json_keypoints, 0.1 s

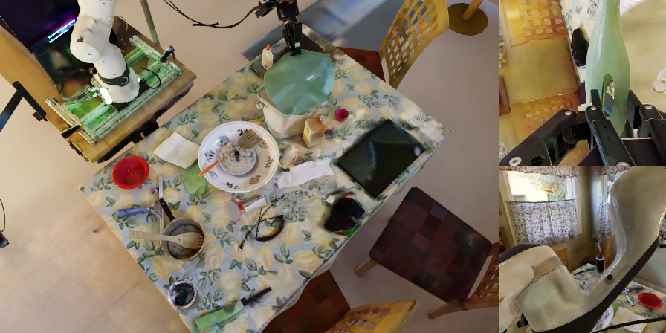R 557 439 393, 67 -40 -62, -56 28 -78, 28. Camera 1058 -374 1369, -29 33 -90, 75 66 0
{"arm": {"points": [476.9, 487.2, 467.6, 570.7, 432.2, 411.6, 543.9, 445.6, 374.1]}}

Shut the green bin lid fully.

{"arm": {"points": [439.5, 498.6, 427.1, 537.3, 441.7, 380.5, 513.7, 454.5, 340.3]}}
